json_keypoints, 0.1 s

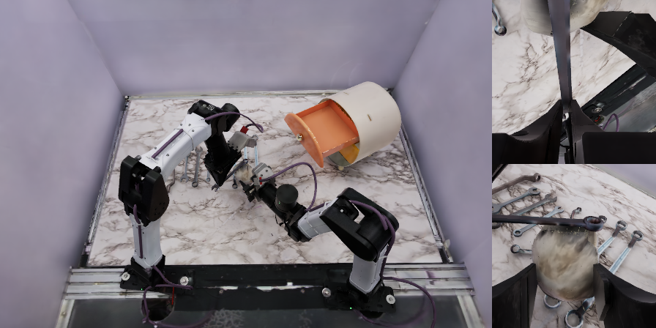R 318 41 110, 70 71 -3, 70 -69 18, 54. L 278 122 145, -14 -22 -97, -63 -73 26, 10. Camera -150 -16 954, 52 7 -85, 9 -100 -3
{"right": {"points": [234.3, -44.3, 113.5, 292.4, 66.6, 103.4, 344.3, 16.1, 116.9]}, "left": {"points": [295.5, 147.8, 260.9, 269.0, 110.9, 148.8, 287.7, 132.4, 141.2]}}

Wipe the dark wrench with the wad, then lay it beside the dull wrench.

{"right": {"points": [200.3, -19.4, 121.3, 245.1, 97.0, 114.5, 299.7, 56.1, 127.3]}, "left": {"points": [295.4, 147.8, 260.9, 271.8, 114.5, 147.7, 284.5, 129.1, 142.5]}}
